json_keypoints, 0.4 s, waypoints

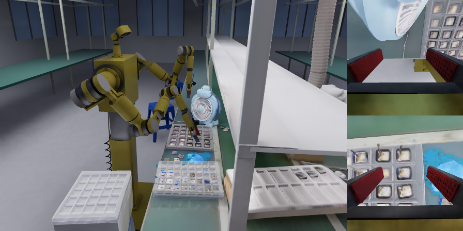R 492 -14 69, 44 4 -90, -2 -100 -5, 83. L 406 426 218, -2 0 -100, -1 -100 0, 83. Camera 492 -1495 761, -10 93 -34, 99 11 0
{"right": {"points": [439.8, -18.4, 176.6, 492.9, 37.9, 71.4, 491.3, -64.9, 66.0]}, "left": {"points": [408.2, 426.3, 337.7, 405.3, 374.6, 217.8, 406.4, 477.6, 217.6]}}

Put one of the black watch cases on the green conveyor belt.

{"right": {"points": [438.6, -14.6, 175.1, 491.8, 41.8, 70.0, 491.5, -61.1, 65.1]}, "left": {"points": [408.4, 426.3, 337.6, 405.2, 374.5, 217.8, 406.5, 477.5, 217.5]}}
